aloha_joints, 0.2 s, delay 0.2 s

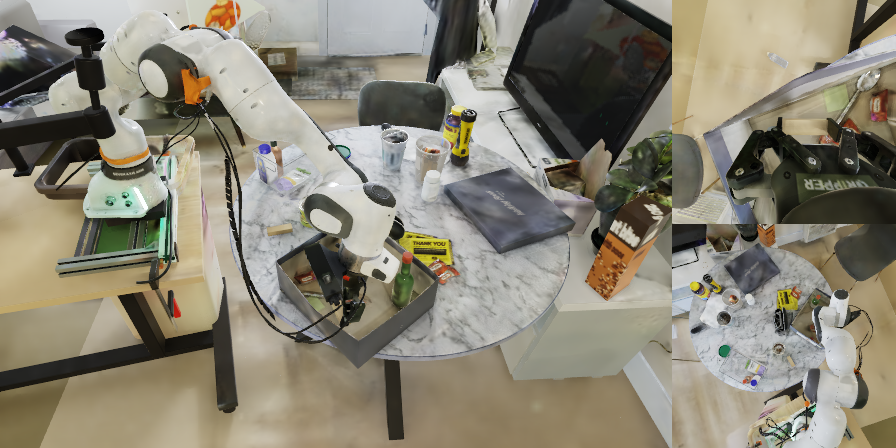R joints -41 53 -4 -82 -8 128 -44, 452 -498 63, -26 -4 -97, -10 99 -1, 75. Camera 307 -1080 907, 17 71 -68, 97 -24 -1
[-0.712, 0.930, -0.066, -1.438, -0.145, 2.236, -0.769, 0.85]

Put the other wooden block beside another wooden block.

[-0.655, 0.692, -0.092, -1.641, -0.035, 2.129, -0.456, 0.40]
